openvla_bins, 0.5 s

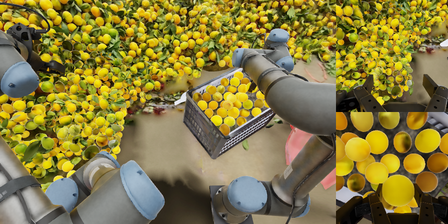R 444 -133 1051, -2 57 82, 46 -73 51, 56. L -425 -136 721, -1 12 99, 100 -2 1, 87. Camera 1125, 2 -57 -82

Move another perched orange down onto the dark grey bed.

140 136 145 128 128 128 85 128 128 128 128 128 128 255
